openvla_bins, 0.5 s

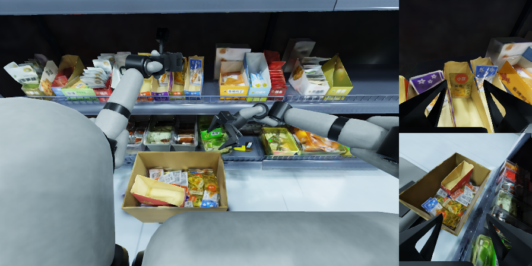R 60 24 595, -75 62 24, -48 -75 45, 83. L -102 -315 661, 36 -46 81, 93 22 -29, 69. Base. Camera 391, -1 -70 -72

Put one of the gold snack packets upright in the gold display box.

128 128 128 128 128 128 238 135 165 90 124 124 145 229 128 128 128
